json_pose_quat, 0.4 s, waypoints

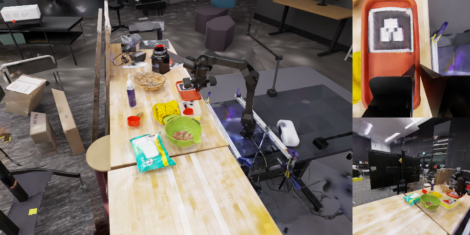R 189 -283 118, -8 -31 -95, -96 26 -1, 6. Camera 788 670 831, -33 -69 -64, -90 43 0
{"arm": {"position": [0.189, -0.283, 0.118], "rotation": [0.126, 0.598, -0.785, 0.101], "gripper": 0.006}}

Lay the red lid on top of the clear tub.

{"arm": {"position": [0.219, -0.209, 0.113], "rotation": [0.146, 0.572, -0.799, 0.118], "gripper": 0.000}}
